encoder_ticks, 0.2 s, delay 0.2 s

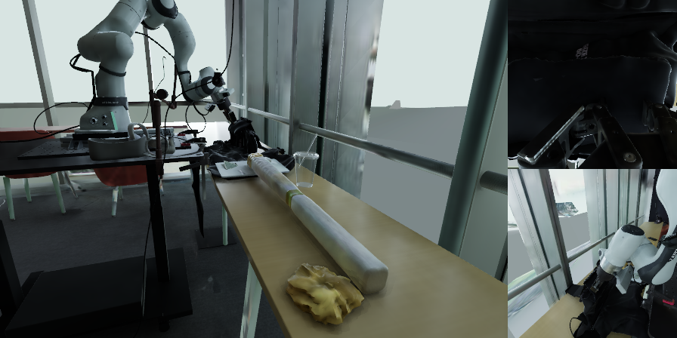R joints 49 42 -25 -127 -12 192 41, 577 261 168, 47 5 -88, -8 100 2, 37. Camera 258 -1316 372, 25 93 -28, 96 -26 0
2611,2522,1768,607,1917,4230,2520,37

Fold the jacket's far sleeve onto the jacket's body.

2634,2438,1758,531,1905,4188,2500,0
